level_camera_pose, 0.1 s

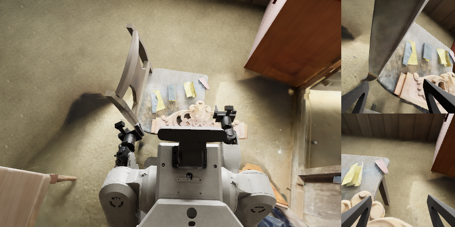R 301 1141 407, 0 37 93, 100 2 -1, 77. L -205 1062 268, 1 61 79, 88 -38 28, 76. Camera 1290, -1 95 31, 100 1 0
R575785352500537593600502499077 L449766317501561579588462528076

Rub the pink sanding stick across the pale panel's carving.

R572787363492543590600499509054 L454770318509561579593467515034
